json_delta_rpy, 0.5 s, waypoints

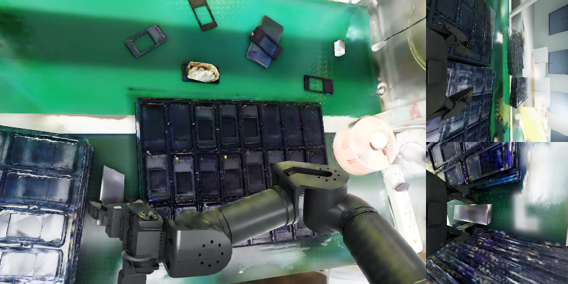R 322 49 16, 31 9 -95, 36 91 20, 56. L 482 448 219, 76 -30 -58, -37 -93 -1, 92. Camera 341 80 845, 3 -37 -93, -37 -87 33

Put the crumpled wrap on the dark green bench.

{"right": {"position": {"x": -0.4, "y": -1.8, "z": 37.0}, "grip": 0.69}}
